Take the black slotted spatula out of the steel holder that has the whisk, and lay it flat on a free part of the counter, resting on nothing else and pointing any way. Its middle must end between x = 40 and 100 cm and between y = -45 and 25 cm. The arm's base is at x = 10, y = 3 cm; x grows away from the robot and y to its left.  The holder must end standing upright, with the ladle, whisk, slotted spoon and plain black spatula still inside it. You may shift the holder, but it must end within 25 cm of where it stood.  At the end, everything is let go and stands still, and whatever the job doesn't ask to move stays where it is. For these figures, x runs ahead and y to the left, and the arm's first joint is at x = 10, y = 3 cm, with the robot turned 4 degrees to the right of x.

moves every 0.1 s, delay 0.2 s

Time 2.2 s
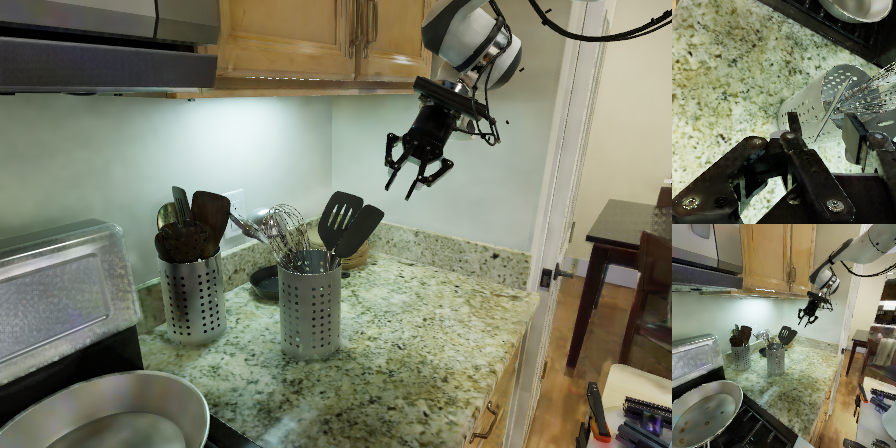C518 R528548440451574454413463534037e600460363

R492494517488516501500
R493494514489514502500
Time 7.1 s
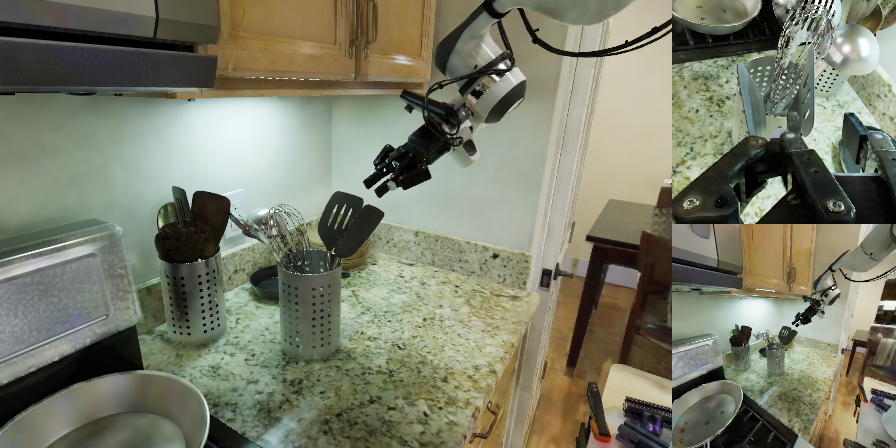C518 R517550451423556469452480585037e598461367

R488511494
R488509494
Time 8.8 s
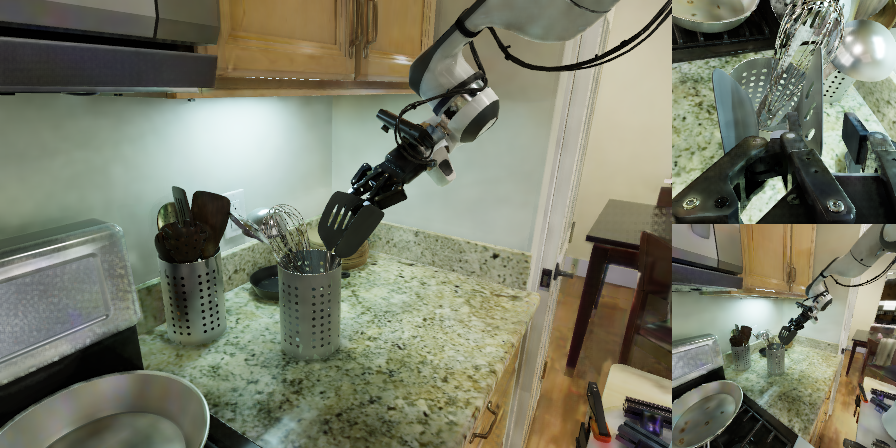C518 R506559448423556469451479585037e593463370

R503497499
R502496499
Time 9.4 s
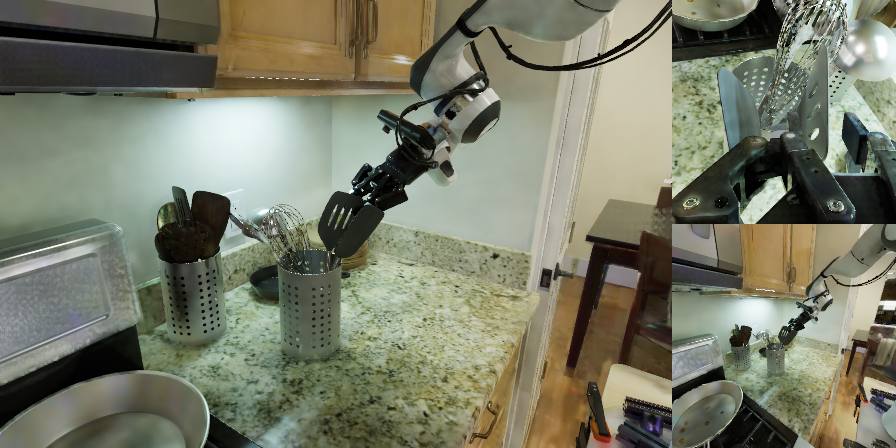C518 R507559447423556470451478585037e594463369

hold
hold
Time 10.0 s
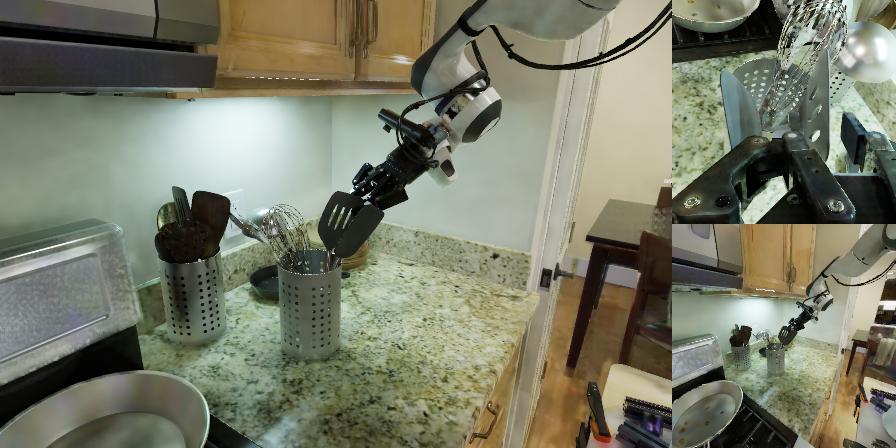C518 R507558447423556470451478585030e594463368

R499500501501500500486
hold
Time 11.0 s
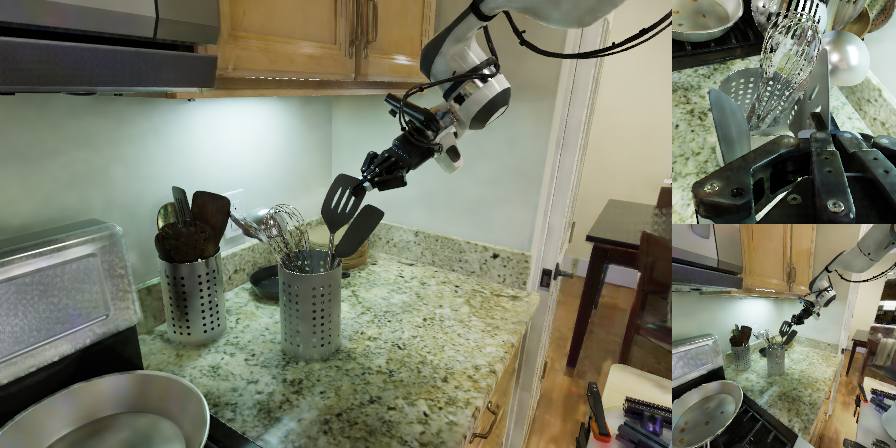C518 R509549452420555476459478588003e598461365

R532438513497522502497
R535437510496524502497
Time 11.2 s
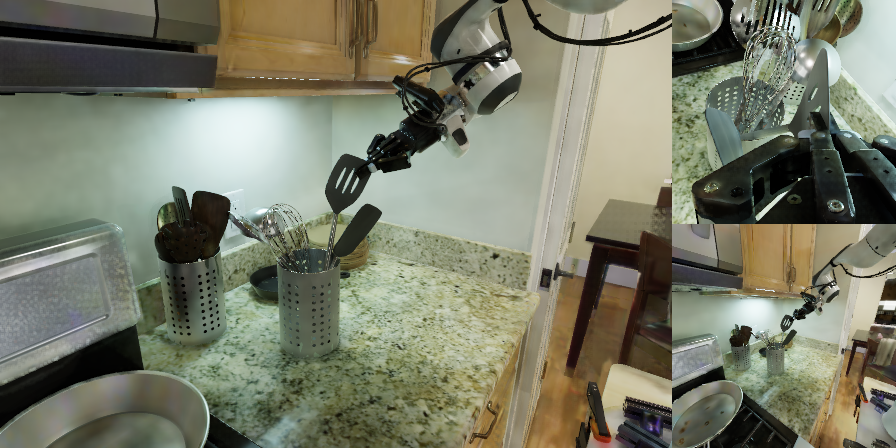C518 R511540455417554483467477592003e602459361

R536435505496525504497
R536435499495524506497
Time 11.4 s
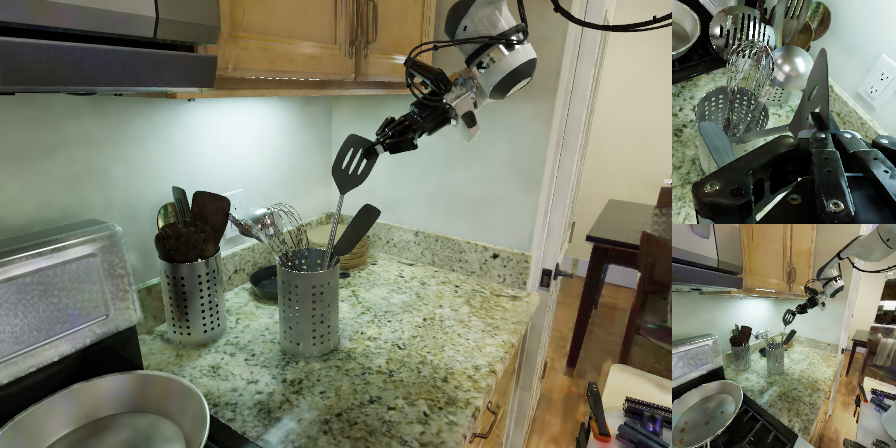C518 R515531459415552492478478595003e607457357

R527454494495517505497
R517474491496509503497
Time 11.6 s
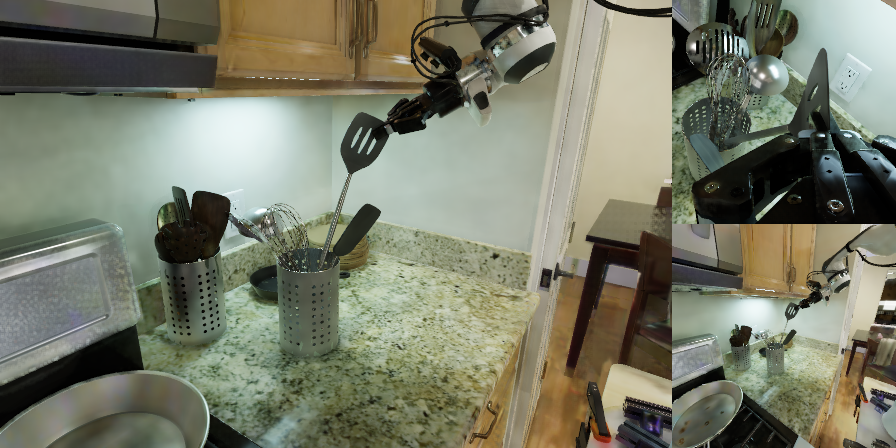C518 R520522462413550503491478597003e612456350

R508491492497504500497
R503501496497502498497
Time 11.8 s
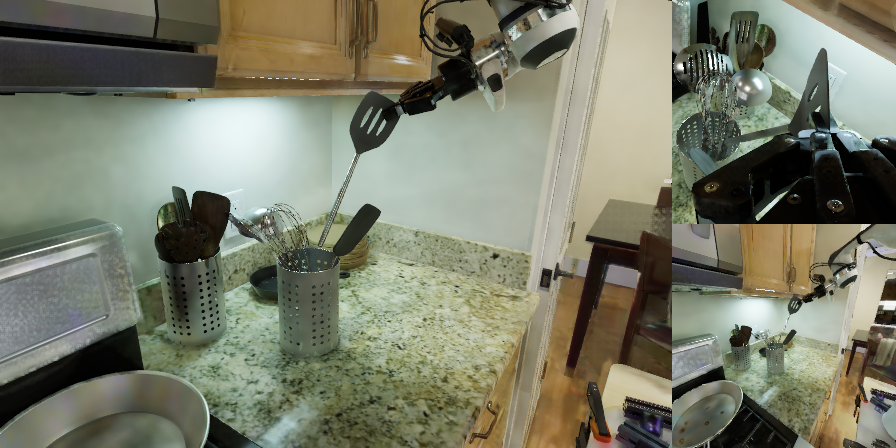C518 R524514461412546510500479598003e617456345

R500503498498501498497
R500501499498501498497
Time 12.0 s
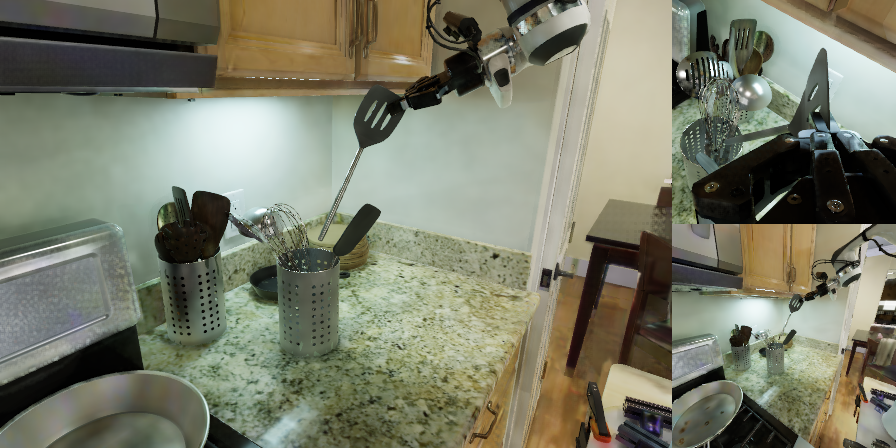C518 R526512460412545511502480598003e619456342

hold
R502499501
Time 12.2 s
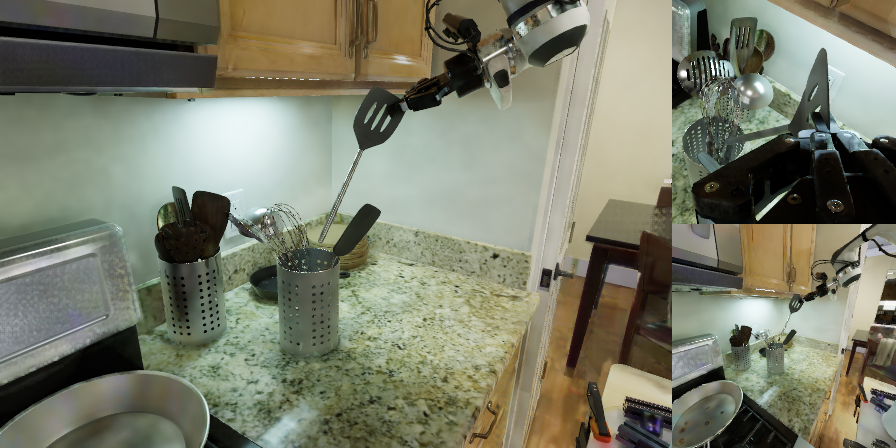C518 R525513459412546511503481598003e619456342

R501498501
R501497501
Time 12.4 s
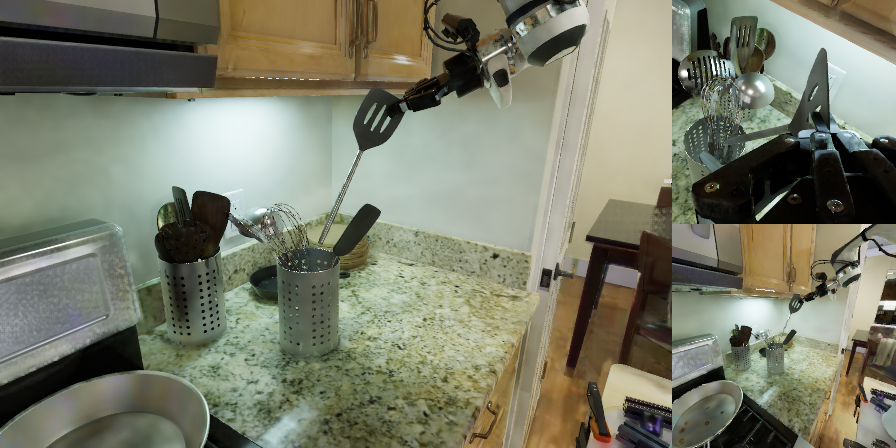C518 R525513459412547511503482598003e619456342

R500497501
R499497501
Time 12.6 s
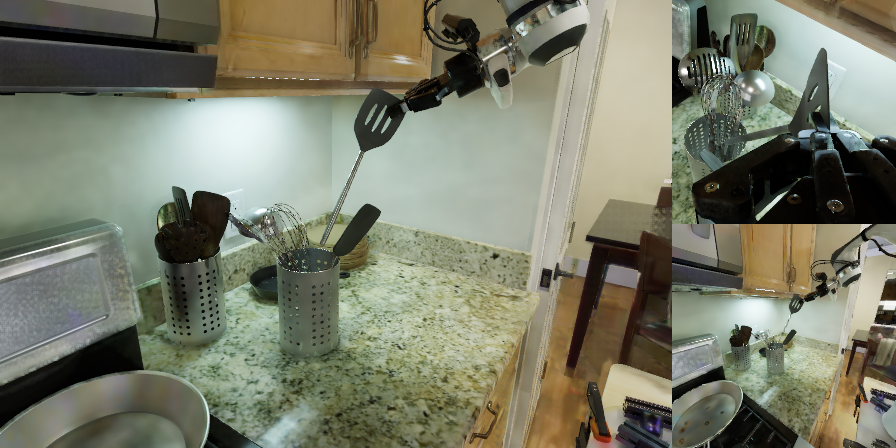C518 R526513459413547511503482598003e619456342

R499498501
hold
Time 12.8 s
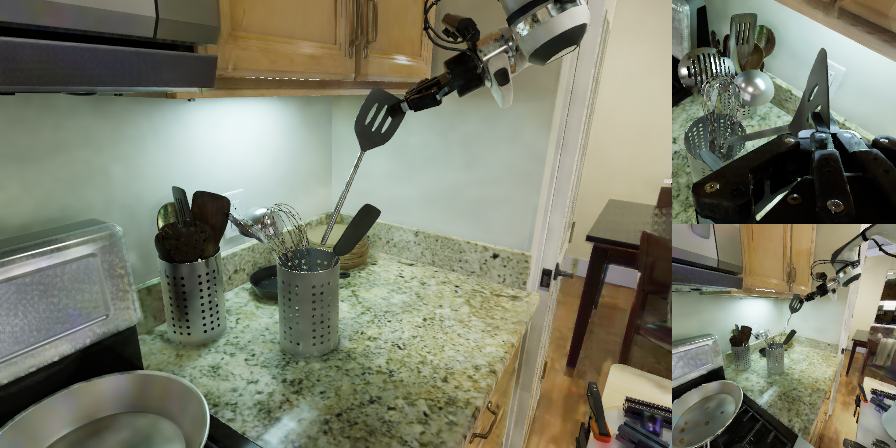C518 R526513459413547511503482598003e619456342

hold
hold
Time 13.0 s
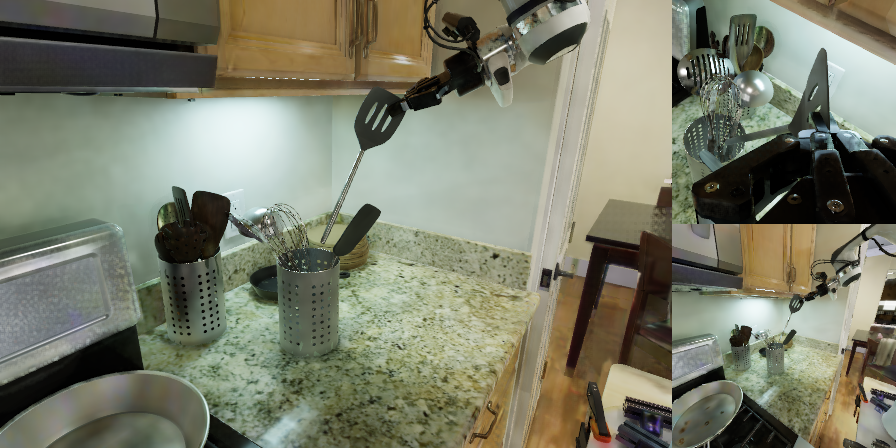C518 R526513460413547512503482598003e619456342

hold
R505503511497502502497
R512506522494505503497
R518513533490508505497
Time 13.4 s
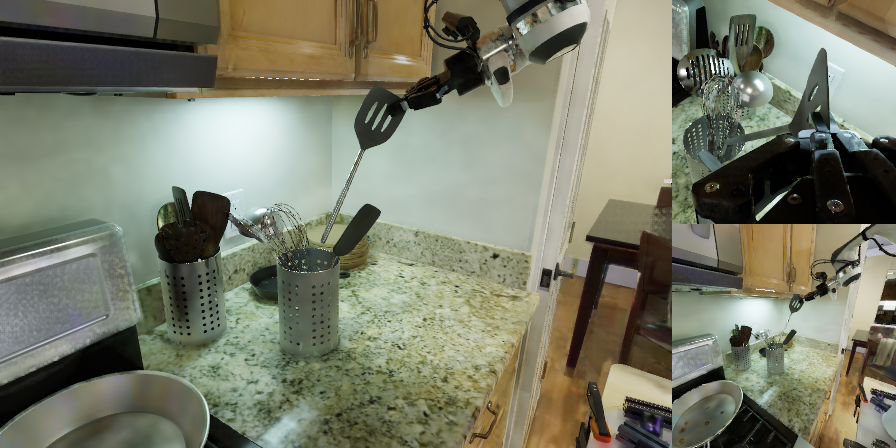C518 R526512460413547512503482598003e619456342

R521518540488510507497
R518520540487510508497
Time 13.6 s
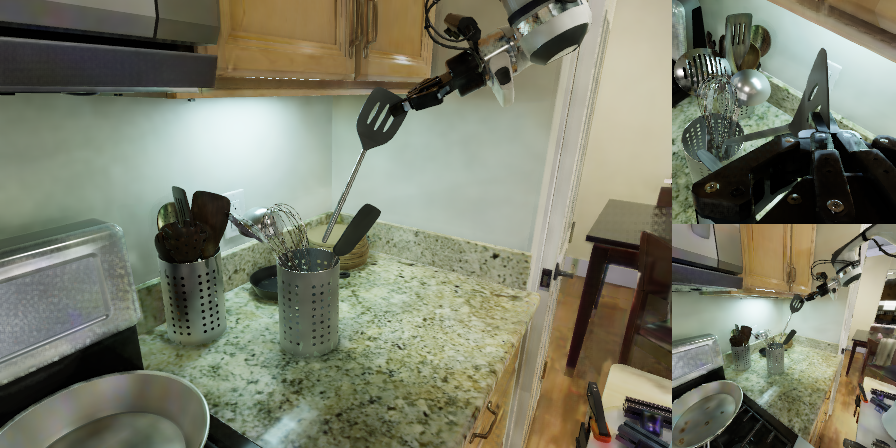C518 R528513462413547513506484599003e619456343

R516525539486510509497
R514528538485511509497
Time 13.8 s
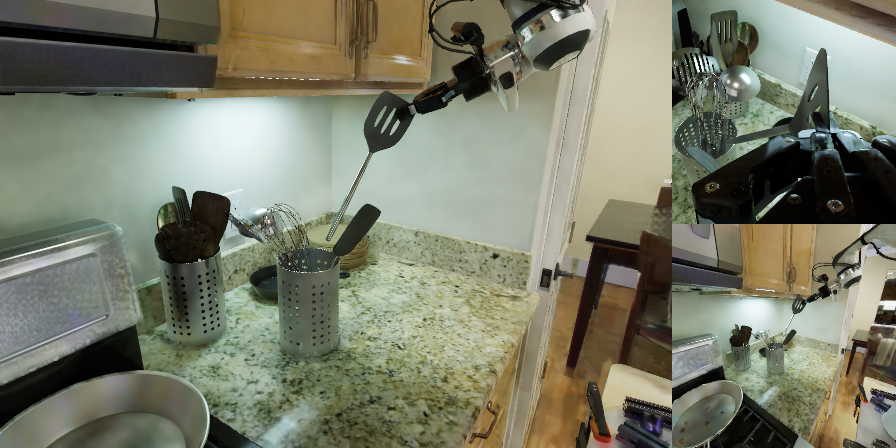C518 R532516467413546515512490599003e617456345

R511526534487510509497
R510531531487510508497
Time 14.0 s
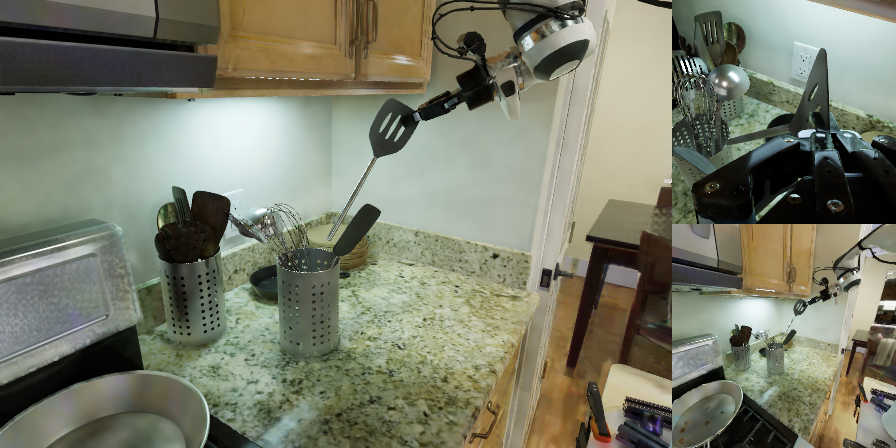C518 R535520472412544517518497598003e615456349

R510534528486510509497
R509532524487509508497
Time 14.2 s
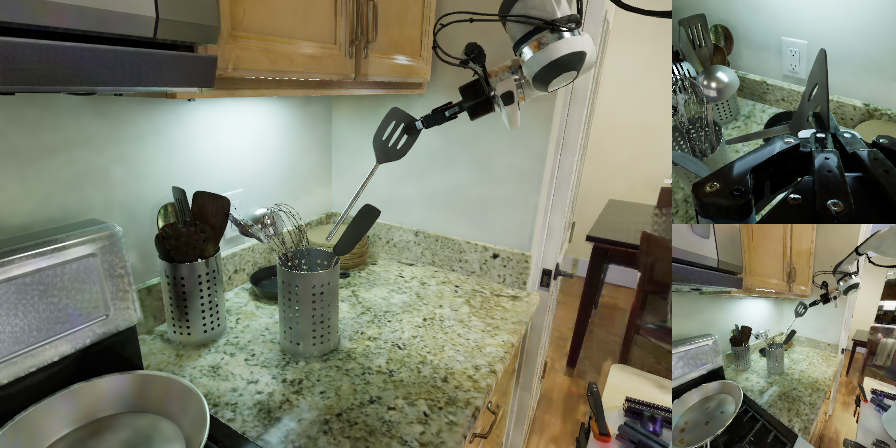C518 R537524476412543519524504597003e613456353

R509536522487510508497
R508539520486510508497
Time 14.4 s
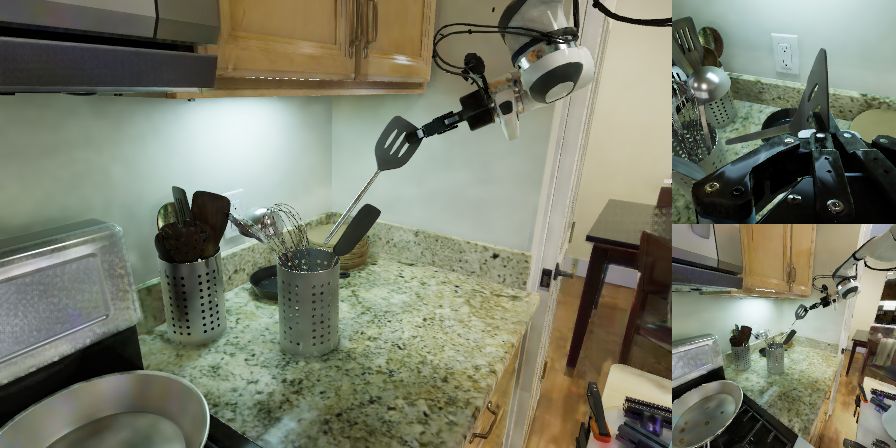C518 R539529479412542521528512595003e611457356

R507538518487510508497
R507542514486510508497
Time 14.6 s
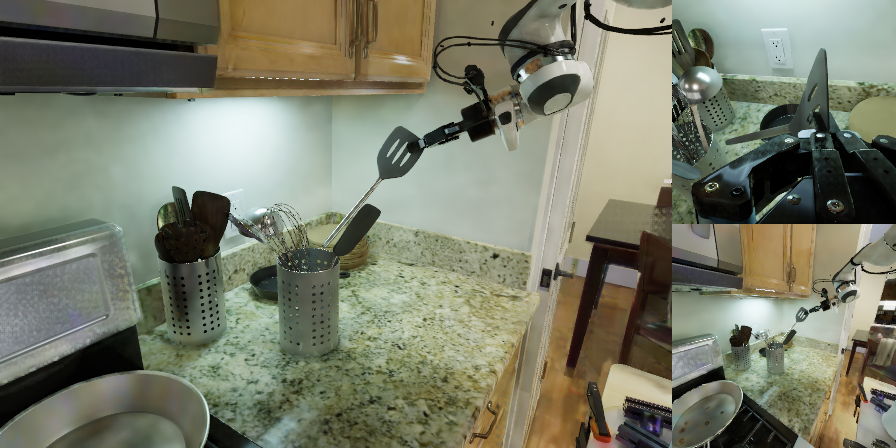C518 R540535482412541523533519593003e609458359

R507545512486510508497
R506546509486510508497
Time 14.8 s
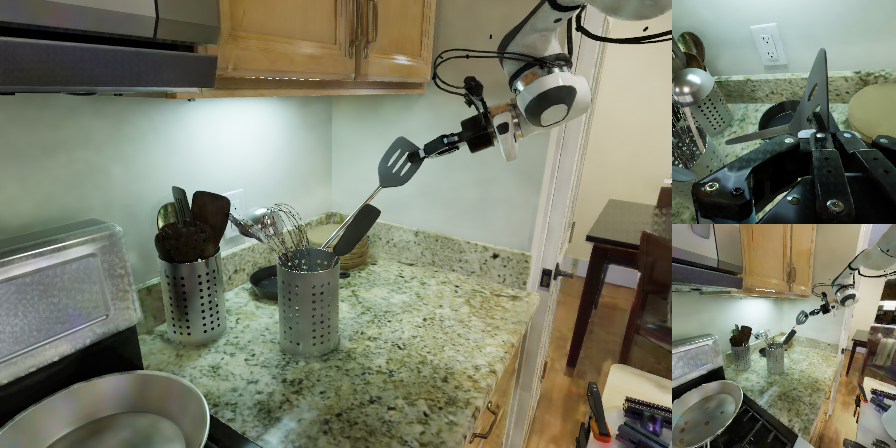C518 R541541484412541524537526589003e606459363

R506548506486510508497
R505548504486510508497
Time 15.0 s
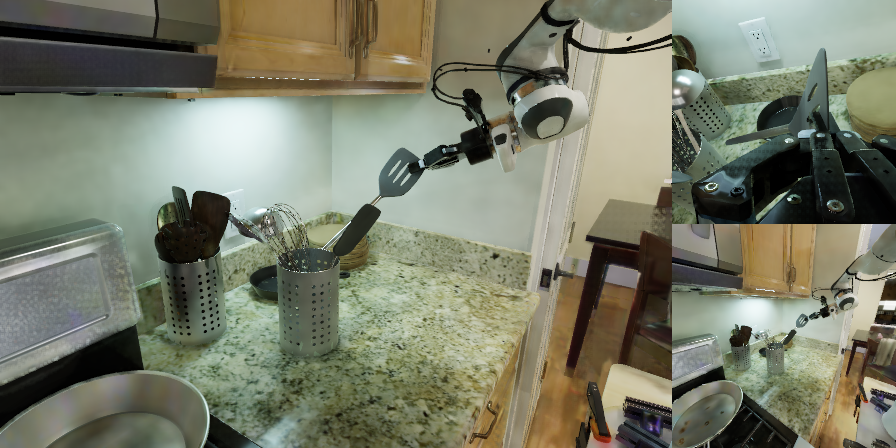C518 R542547485412540526540533585003e604460366

R505549502486510508497
R504549500486510508497
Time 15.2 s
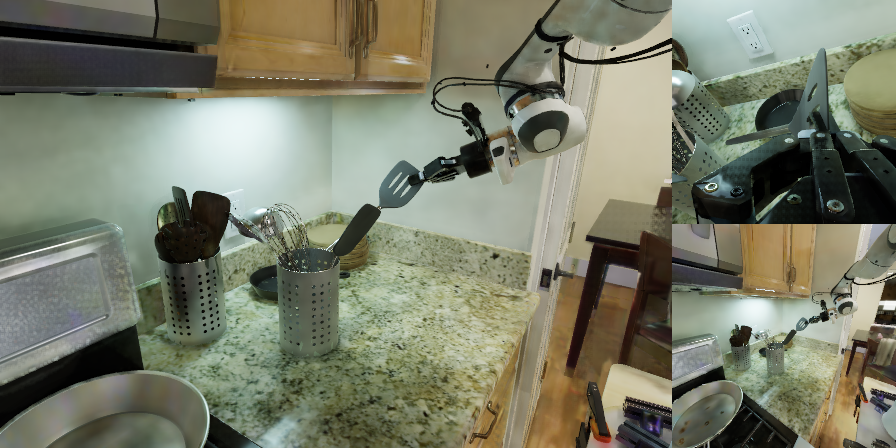C518 R543554486412540527543540581003e602462370

R504550499486510507497
R503550498486510507497
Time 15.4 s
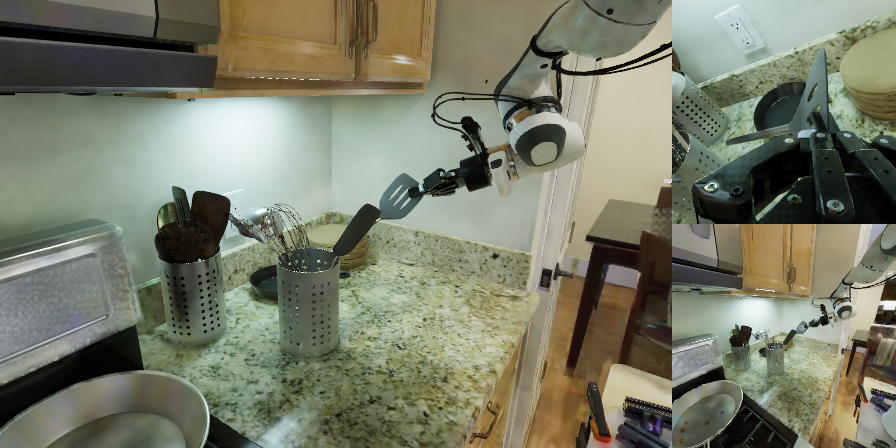C518 R543562486413540528545547575003e600463373

R502535499491507506497
R501535499490507506497
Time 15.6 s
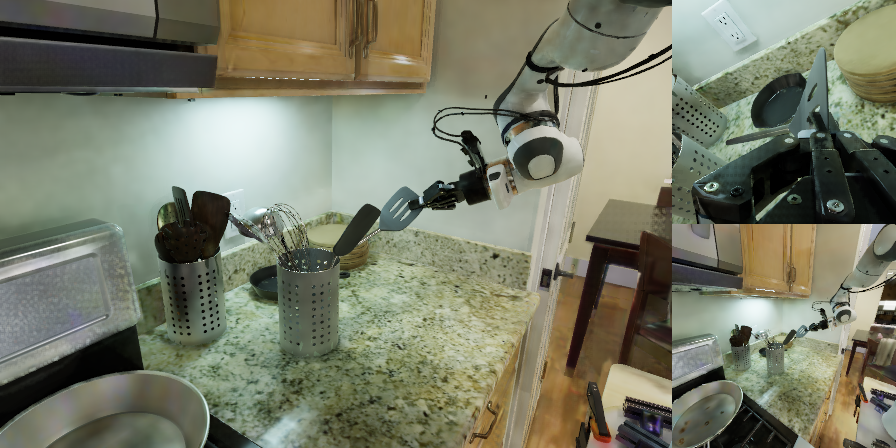C518 R543569485413540529548554569003e597465376

R501536498489508506497
R501541497487509507497
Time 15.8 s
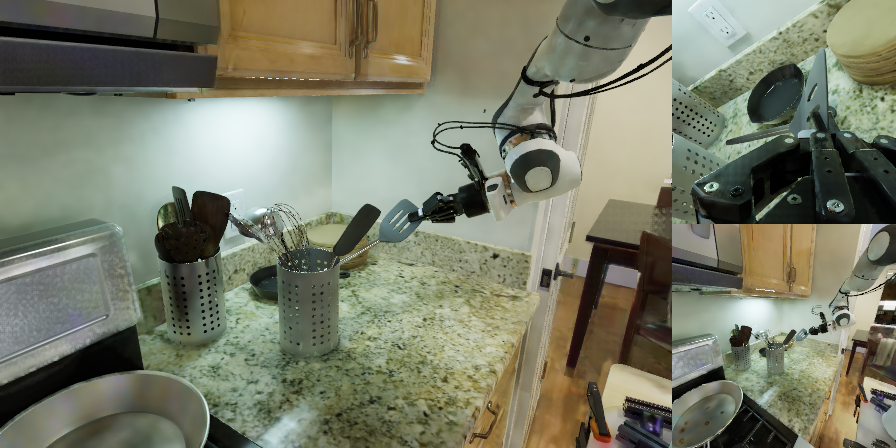C518 R543576484413540529549559565003e596467379

R501547495486510507497
R501550494485510507497
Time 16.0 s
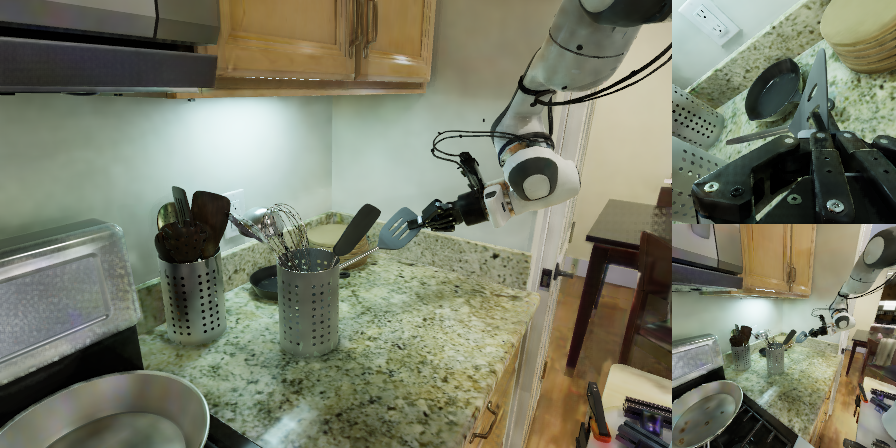C518 R543580484413540529550563559003e594469382

R502547495486510506497
R501545496485509506497
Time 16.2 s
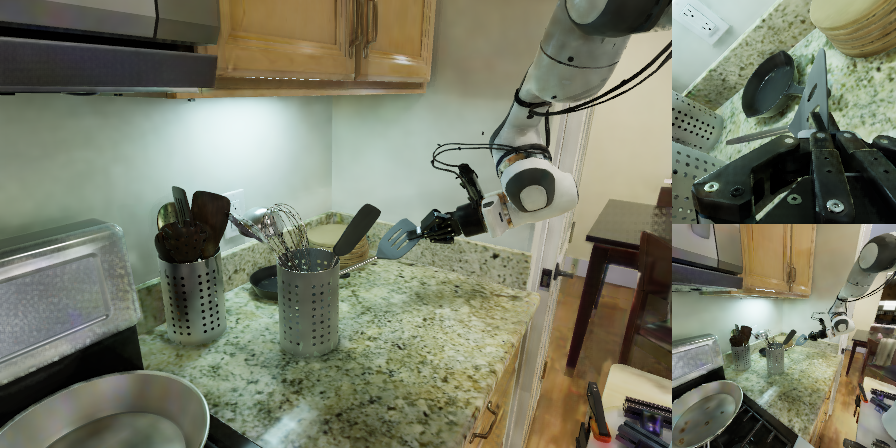C518 R543587483414541530550569552003e592471385

R501541497485509506497
R501536499487509506497
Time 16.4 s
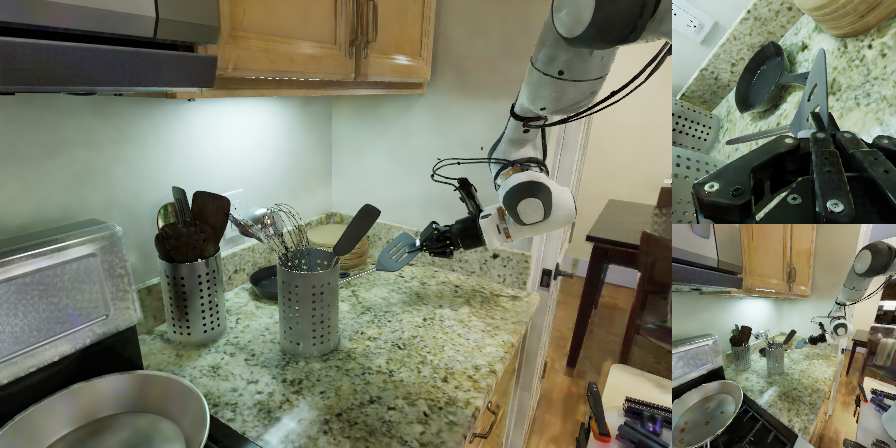C518 R543595481414542530551574544003e591474388

R501524503491507505497
R501521504494506504497
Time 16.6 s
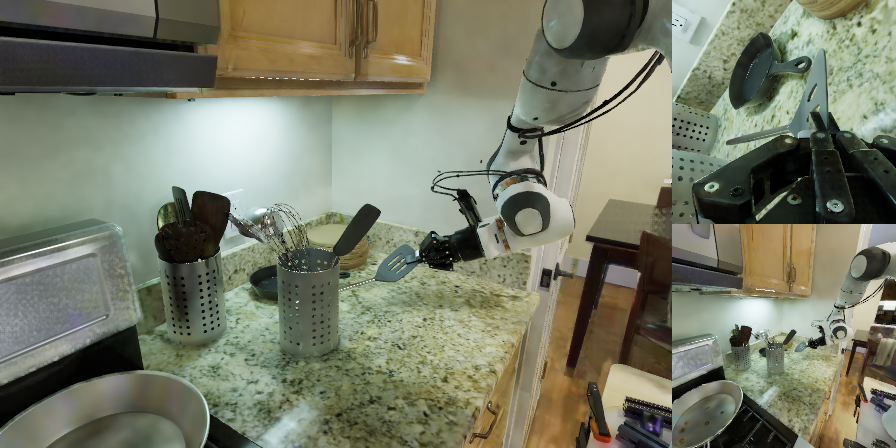C518 R543601479414543529551578536003e589477390

R501517505496505504497
R502516505497504503497
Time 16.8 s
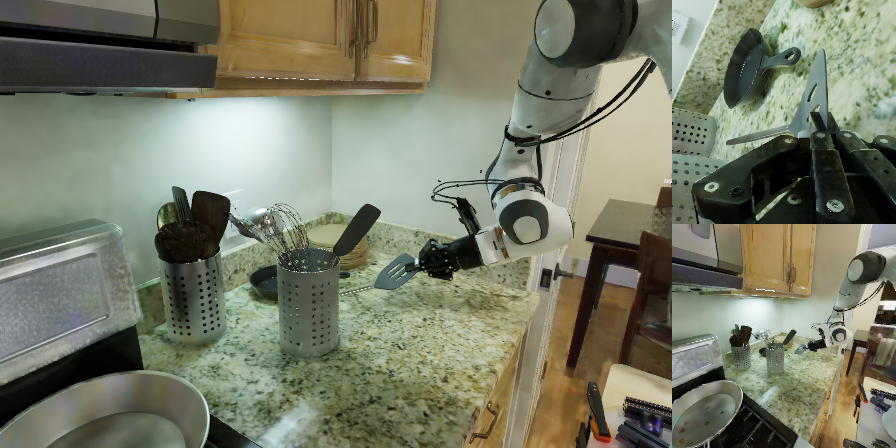C518 R543604479415543529551580531003e588479392

R502516505497504503497
R502514505498504503497
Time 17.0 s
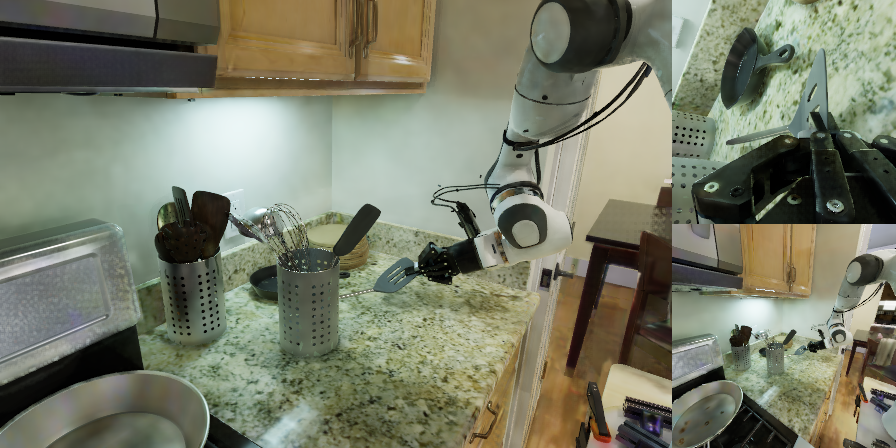C518 R542607478415543529551582527003e588480394

R502513506498504503497
R502512505499504503497
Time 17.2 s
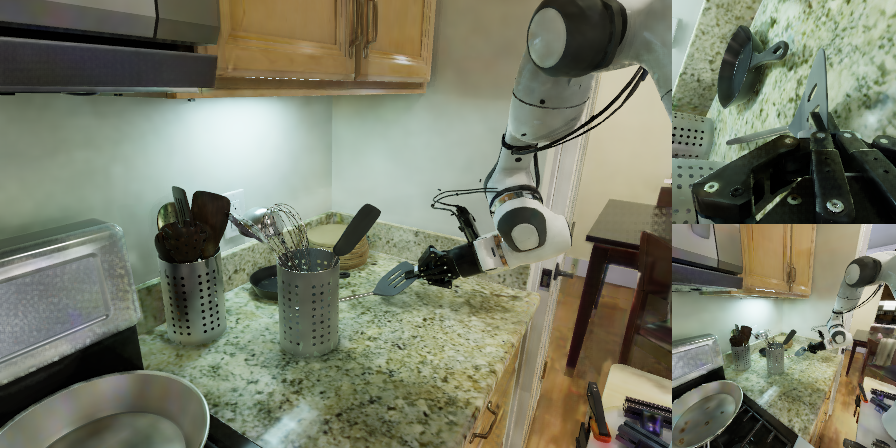C518 R543609478415543529550583525003e587481395

R502512505499503503497
R502511505499503502497
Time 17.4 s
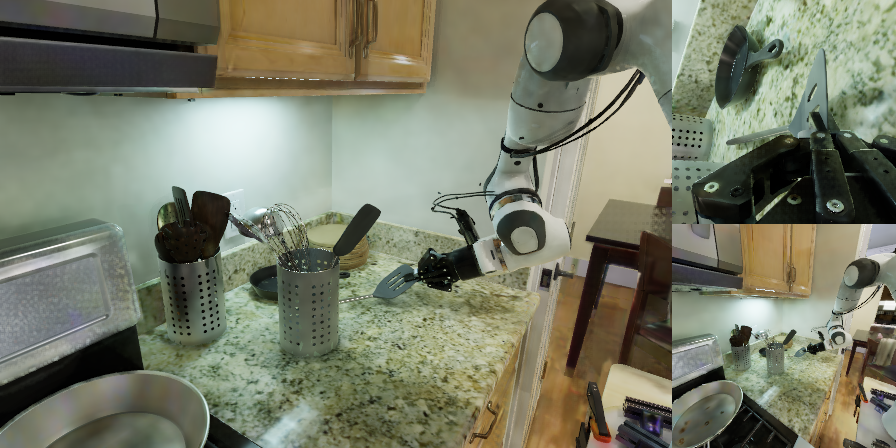C518 R542611478415543529550583523003e587482396

R502508506500503502497
R502505506501503502497
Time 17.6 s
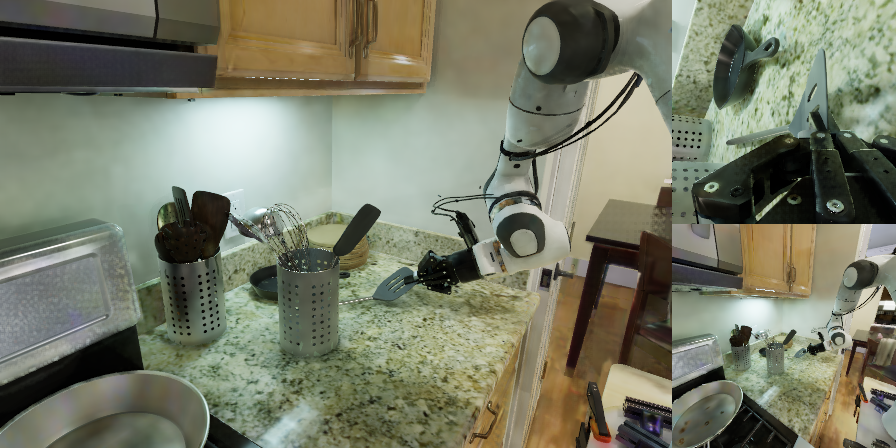C518 R542612478415543528550584521003e587483396

R502502506501503502497
R502501506501503502497
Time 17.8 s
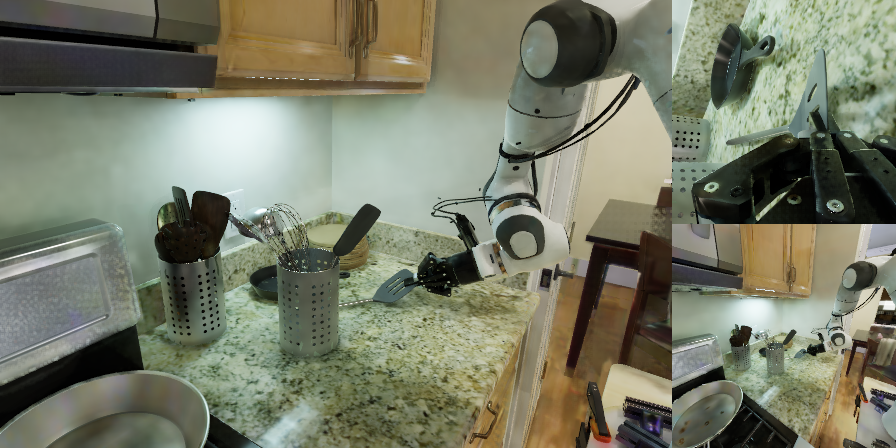C518 R542613478415544528550584520003e587484397

R502501505502502502497
R502501505502502502497
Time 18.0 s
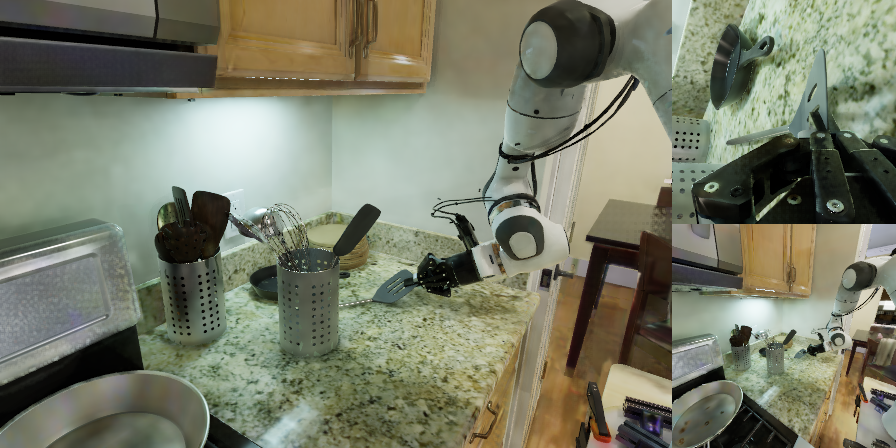C518 R542614478415544528550584520003e586484397

R502502504
R502502503
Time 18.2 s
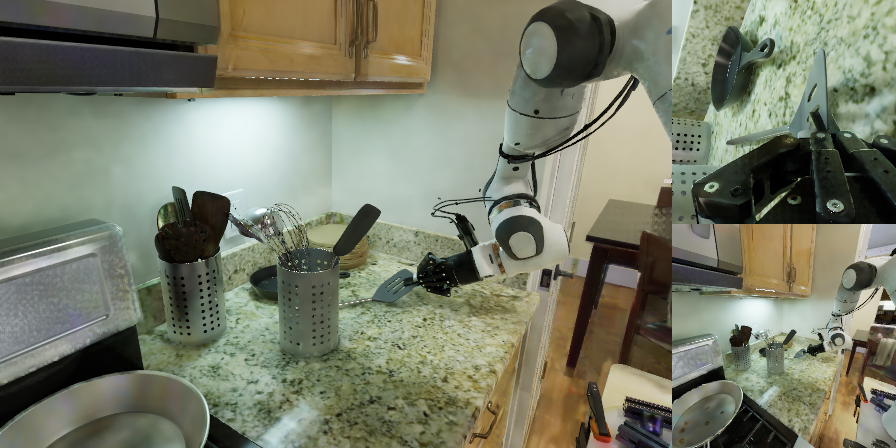C518 R542613478415543529549585520003e587484397

R501502501
hold
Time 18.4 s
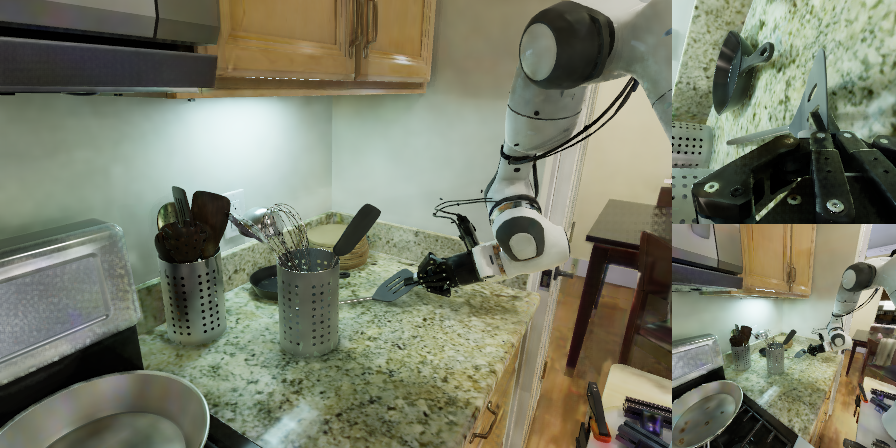C518 R543613479414542530549585519003e587485398

hold
hold
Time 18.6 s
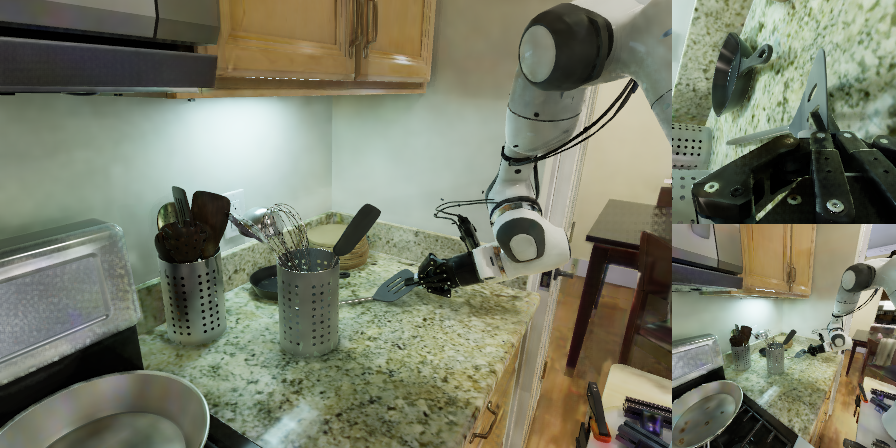C518 R543614479414542531548585520003e587485398

hold
hold
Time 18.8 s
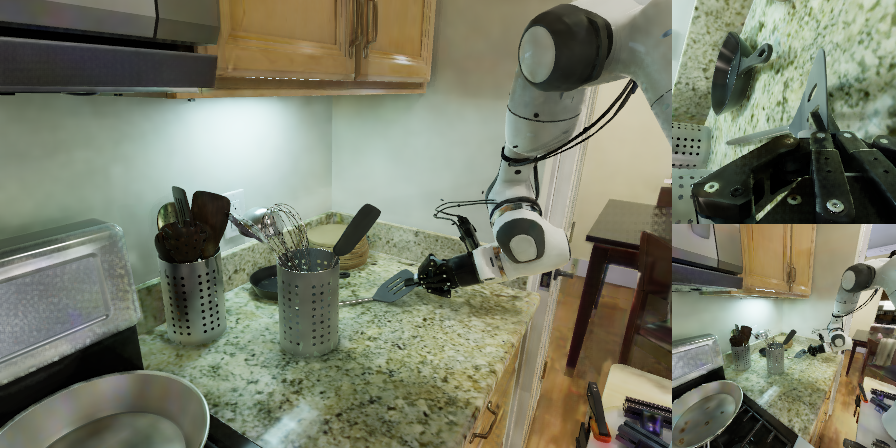C518 R543614479414542531549585520003e587485398

hold
R500499500500500500538
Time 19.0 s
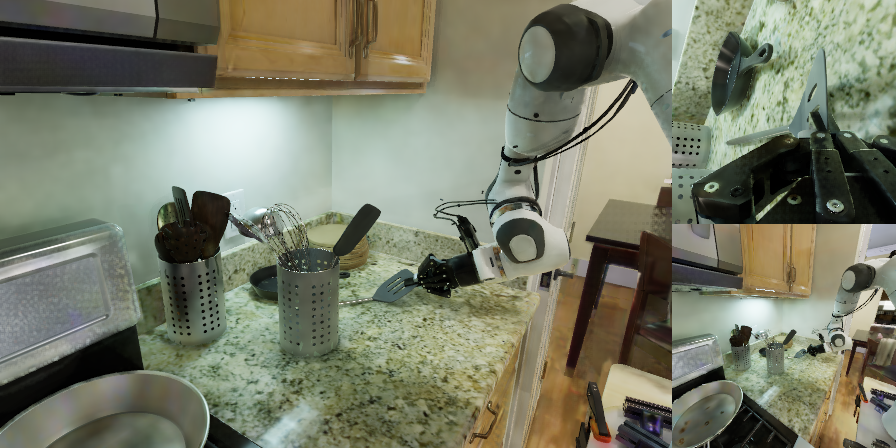C518 R543614479414542531549585521003e587485398

R501499500500500500538
R501499500500500500536
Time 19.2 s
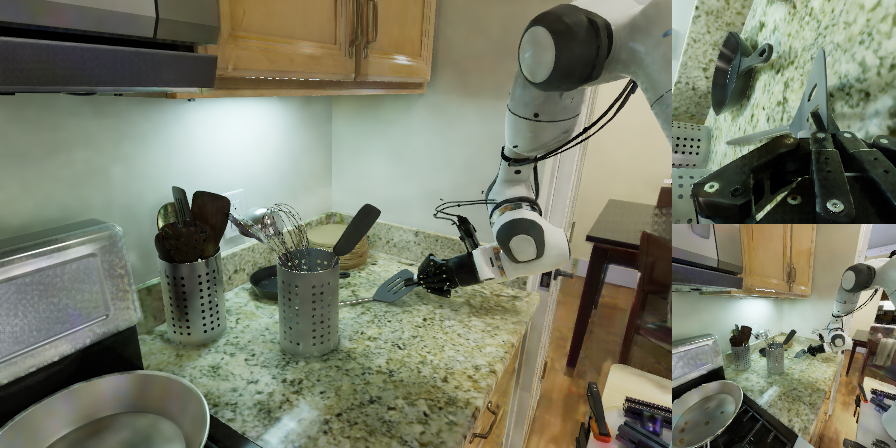C518 R543614479414541531549585521004e587485398

R501500499499500499526
R506498497499500499516
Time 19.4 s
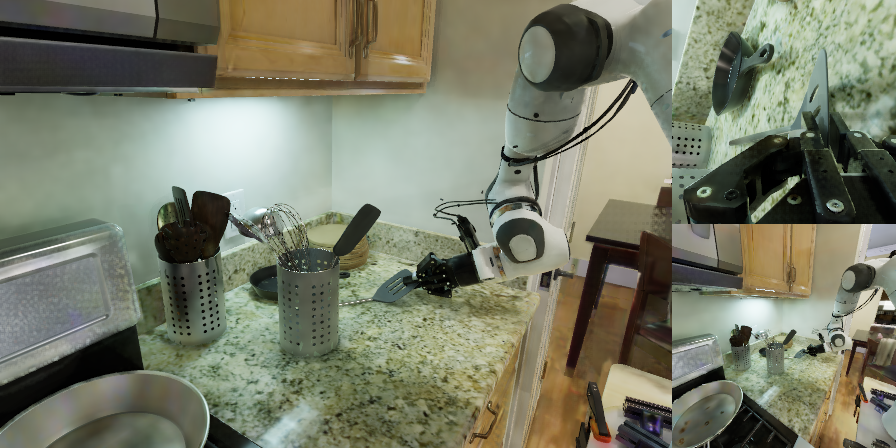C518 R543614479414541531548585521015e587485398

R510495496499500499507
R521488492
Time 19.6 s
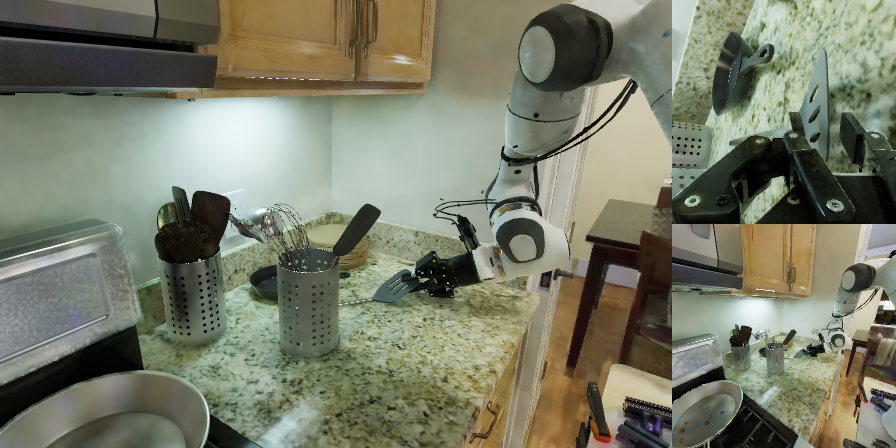C518 R543614479414541531548585521037e587485398

R530480487
R532466483
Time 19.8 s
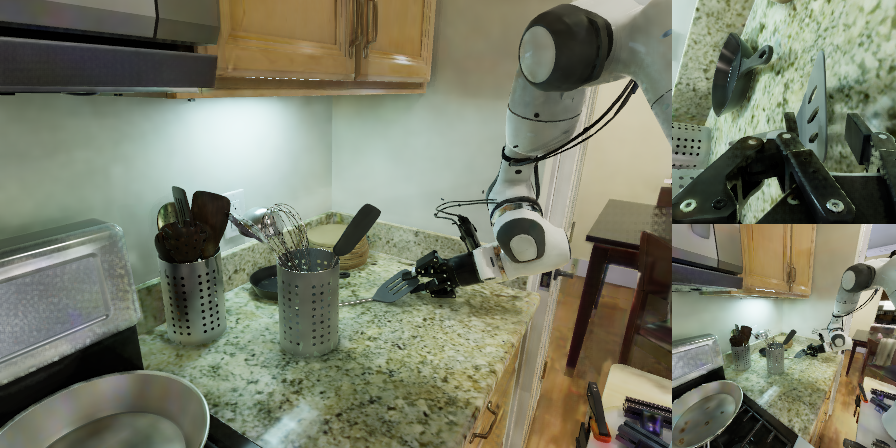C518 R543614480414541531548585521041e587485398

R530453481
R523441481
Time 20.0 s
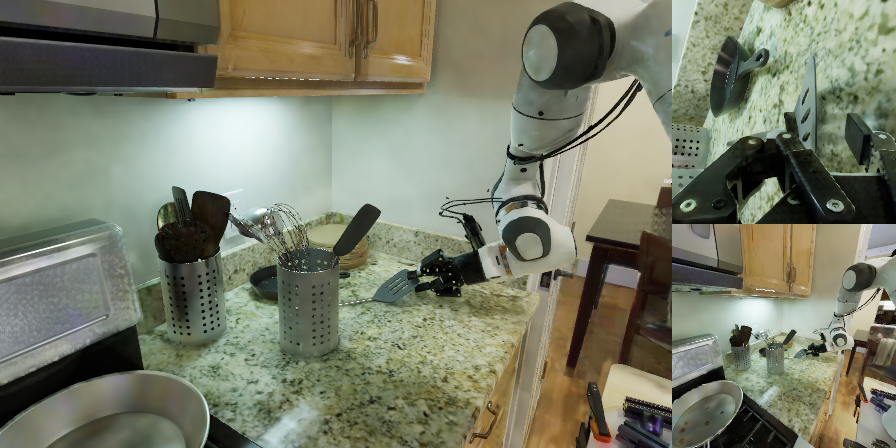C518 R548612480415542532549585521041e589484398

R518434480
R511449481
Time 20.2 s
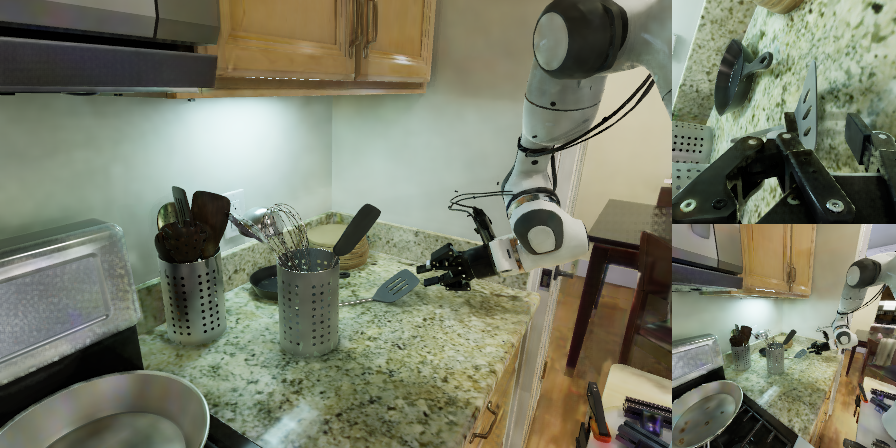C518 R552607479415542532549584522041e591480395

R507468483
R504487485497500498500
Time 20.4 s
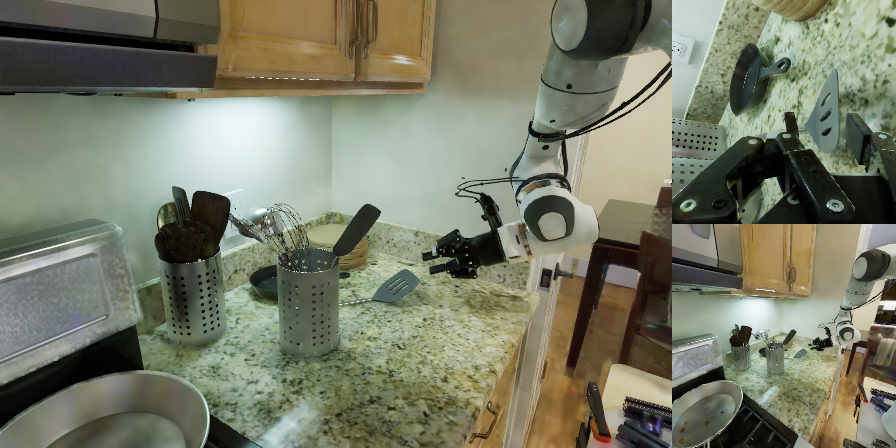C518 R554601479414541532549584522041e594476392

R503499486496500498500
R503503488496500497500
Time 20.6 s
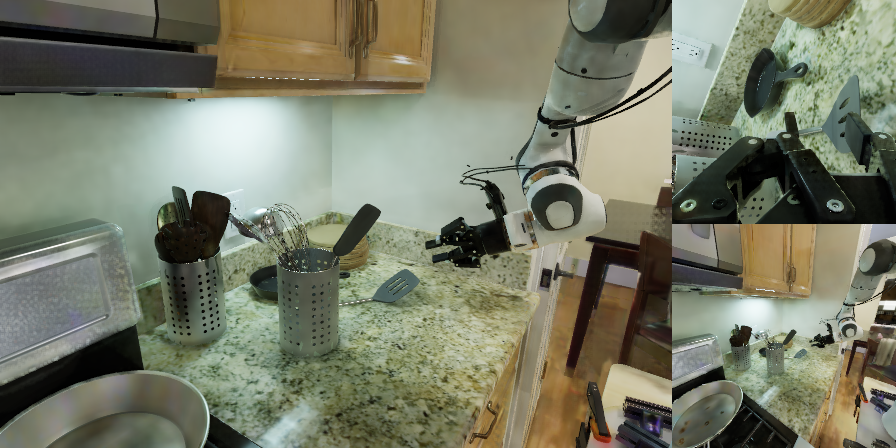C518 R555592478414539532547585523041e597472387

R503503490496500497500
R502500493497500497500
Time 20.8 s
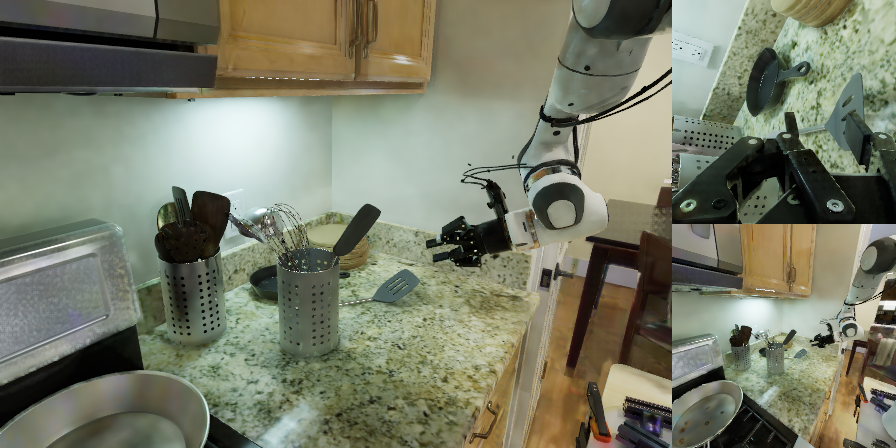C518 R555592477414539532547585523041e597471386

R500497495
R499497497
